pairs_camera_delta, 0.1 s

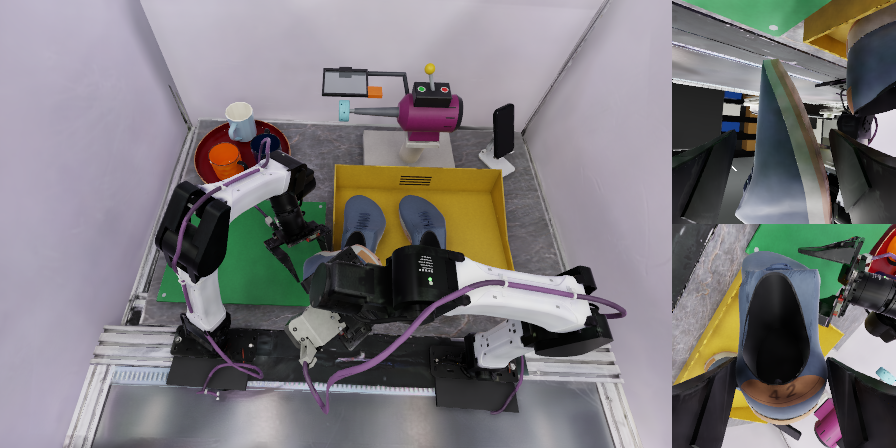R 19 109 645, -40 17 90, -56 -82 -9, 76. L -56 99 826, 26 87 41, 84 -41 34, 83. Camera 903, 2 -50 -86

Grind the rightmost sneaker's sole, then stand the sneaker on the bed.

R: grip=-39 | L: position x=+11 y=+9 z=-11 rotation rx=-1.0 ry=-0.1 rz=-2.2 grip=+1
